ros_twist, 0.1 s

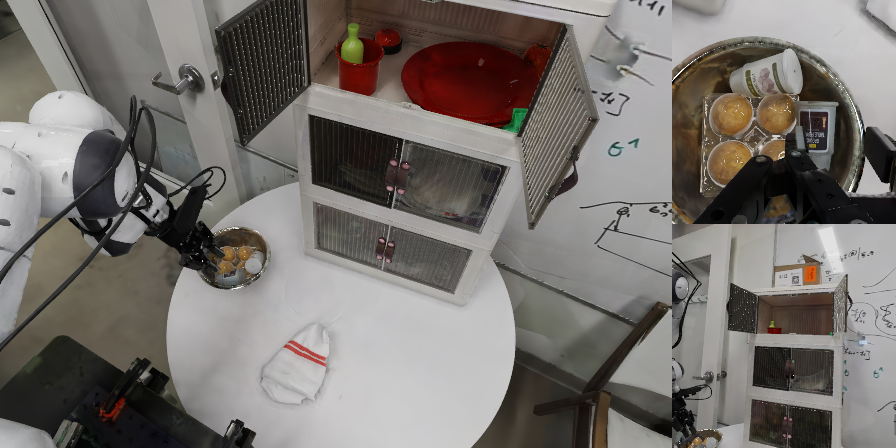R 519 224 130, 18 -58 -79, -89 -44 12, 46. Camera 131 -338 1100, 53 29 -80, 49 -87 0

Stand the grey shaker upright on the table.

twist: {linear: {x: 0.023, y: -0.029, z: -0.087}, angular: {x: 0.07, y: 0.01, z: -0.04}}
gripper: {position: 0.046}
